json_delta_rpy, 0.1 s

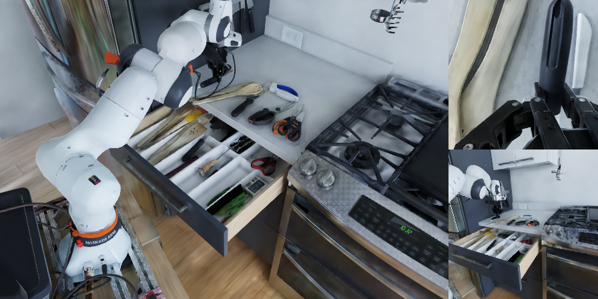R 638 456 34, -3 5 -100, -24 97 6, 24. Camera 33 -660 873, 35 61 -71, 87 -50 0

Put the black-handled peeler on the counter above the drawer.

{"arm": {"grip": 0.00}}
